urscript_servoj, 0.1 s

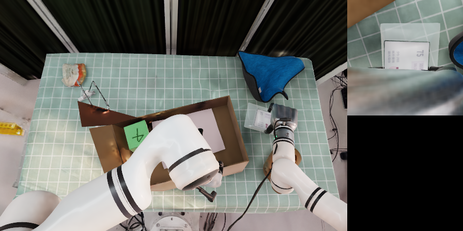R joints 48 -82 30 -79 8 56 -74, 519 -351 53, 5 22 -97, 97 -26 0, 73, tips -21 84 135, -30 144 144, -35 81 90, -47 85 70, -64 83 60. L joints -113 -73 -40 -53 48 -82 -223, 386 -56 274, 79 26 -55, -56 -3 -83, 97, tips 42 69 138, 53 156 137, 46 80 79, 61 79 68, 78 78 56. Camera 301 20 844, 28 -1 -96, 3 -100 2
servoj([0.8388, -1.4318, 0.5308, -1.3810, 0.1469, 0.9688, -1.2846]) # right
rq_move(80) # right
set_thumb([-0.021, 0.084, 0.135]) # right
set_index([-0.030, 0.144, 0.144]) # right
set_middle([-0.035, 0.081, 0.090]) # right
set_ring([-0.047, 0.085, 0.070]) # right
set_little([-0.064, 0.083, 0.060]) # right
servoj([-1.9809, -1.2788, -0.6906, -0.9262, 0.8370, -1.4268, -3.8928]) # left
rq_move(16) # left
set_thumb([0.042, 0.069, 0.138]) # left
set_index([0.053, 0.156, 0.137]) # left
set_middle([0.046, 0.080, 0.079]) # left
set_ring([0.061, 0.079, 0.068]) # left
set_little([0.078, 0.078, 0.056]) # left

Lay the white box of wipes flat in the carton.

servoj([0.8545, -1.3402, 0.5551, -1.4709, 0.2190, 0.9833, -1.3166]) # right
rq_move(192) # right
set_thumb([-0.021, 0.083, 0.135]) # right
set_index([-0.030, 0.145, 0.144]) # right
servoj([-1.8997, -1.2134, -0.7031, -1.0532, 0.8670, -1.3685, -3.7682]) # left
rq_move(0) # left
set_thumb([0.041, 0.069, 0.137]) # left
